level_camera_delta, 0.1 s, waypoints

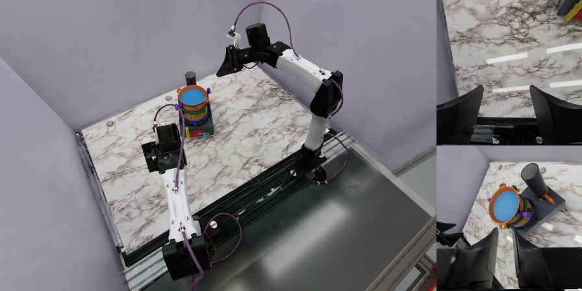R 10 619 761, -91 38 16, 36 54 76, 25. L -207 739 401, -43 72 55, 88 19 44, 83. Camera 940, 0 85 53, 100 0 0

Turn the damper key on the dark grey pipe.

R491498512514488509499 L493488485497496485501
